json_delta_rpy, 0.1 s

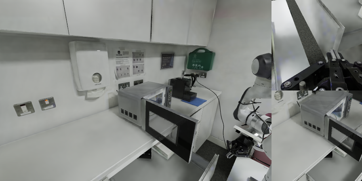R 193 -127 -76, 31 79 -52, 94 -35 1, 0. Camera 136 648 534, 75 -59 -31, -62 -78 -1

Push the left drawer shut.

{"arm": {"position": {"x": 2.7, "y": 8.2, "z": -3.3}}}
